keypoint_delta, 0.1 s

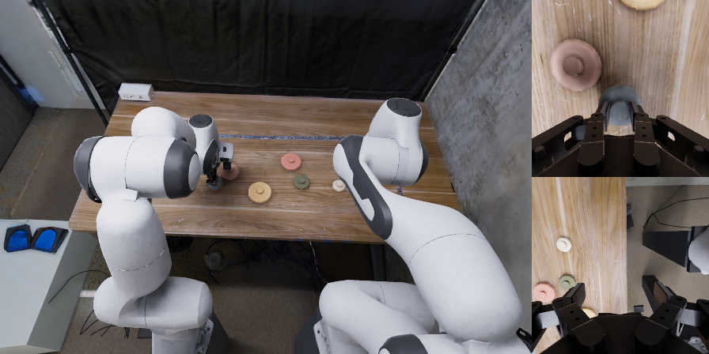R 281 797 478, -3 100 0, -5 0 -100, 85. L -175 1054 671, 1 100 1, 0 1 -100, 25. Camera 1114, 2 84 54, 100 -2 0

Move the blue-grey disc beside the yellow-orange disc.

L535479456498500523499501472
